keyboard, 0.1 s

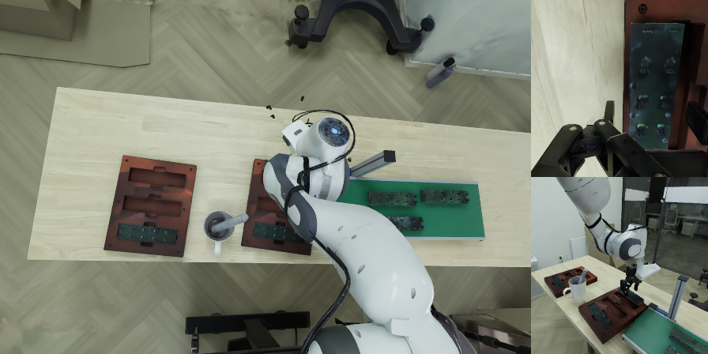R 251 937 225, 0 100 -1, -13 -1 -99, 70. Camera 1004, 18 96 20, 98 -18 0

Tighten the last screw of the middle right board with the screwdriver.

> r3
